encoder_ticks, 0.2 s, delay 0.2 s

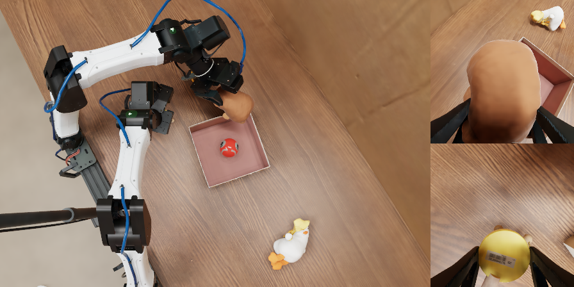R joints 61 129 104 -50 7 17, 269 173 64, 23 17 -96, 67 -74 3, 49. L joints -6 113 103 -55 40 43, 449 96 211, 25 -67 -70, -86 -48 15, 55. Camera 282 -126 1129, 8 14 -99, 87 -49 1
2738,3513,3231,1479,2131,2246,49,1979,3337,3219,1427,2500,2532,55

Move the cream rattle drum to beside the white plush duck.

2693,3359,3081,1448,2053,2212,6,1979,3337,3219,1427,2500,2532,18
